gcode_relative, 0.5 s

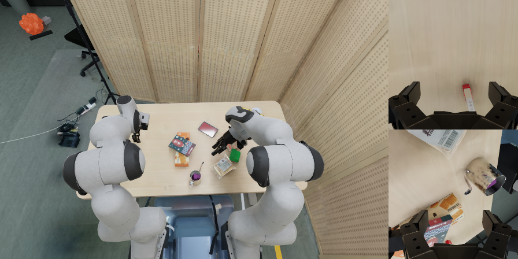R 425 -97 142, -31 65 -69, -84 14 52, 67. L 508 352 153, 0 0 -100, -100 -1 0, 85. Camera -91 18 1186, 53 0 -85, 2 -100 1

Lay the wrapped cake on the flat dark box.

T1 G91 G1 X-13.1 Y-17.1 Z-6.5 A-9.3 B-9.5 C16.4 S73.3
T2 G91 G1 X0.0 Y0.0 Z0.0 A0.0 B0.0 C0.0 S85.0
